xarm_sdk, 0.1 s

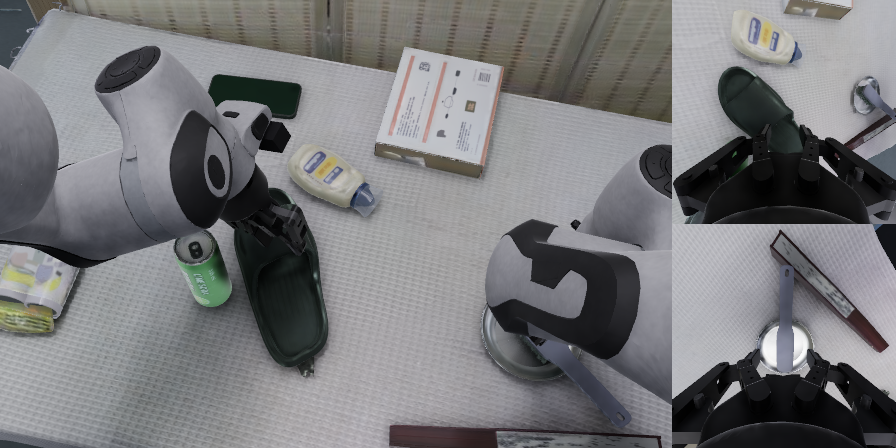R 461 -260 98, 0 0 -100, -77 64 0, 72. L 470 110 110, 4 -36 -93, -17 -92 35, 45. Camera 106 -64 867, 47 13 -87, 26 -97 0
right.set_servo_cartesian([460.9, -260.4, 97.9, 180.0, -0.1, -129.7])
right.set_gripper_position(719)
left.set_servo_cartesian([470.0, 110.1, 110.1, 159.6, -5.8, -8.2])
left.set_gripper_position(446)

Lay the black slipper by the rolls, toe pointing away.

right.set_servo_cartesian([461.0, -260.4, 97.8, 180.0, -0.1, -129.8])
right.set_gripper_position(720)
left.set_servo_cartesian([464.6, 101.0, 112.1, 166.6, 0.6, 4.6])
left.set_gripper_position(450)
